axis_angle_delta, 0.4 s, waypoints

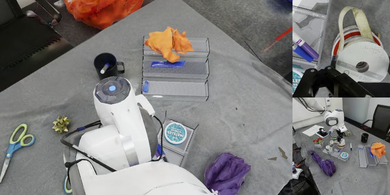R 629 -148 76, 0 1 -100, 80 60 0, 82. Camera 425 -63 804, 35 -29 -89, -64 -77 0

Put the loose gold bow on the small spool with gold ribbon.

position: 0.0 0.0 3.0; rotation: -0.96 -0.25 -0.15 0.6; gripper: 8.8
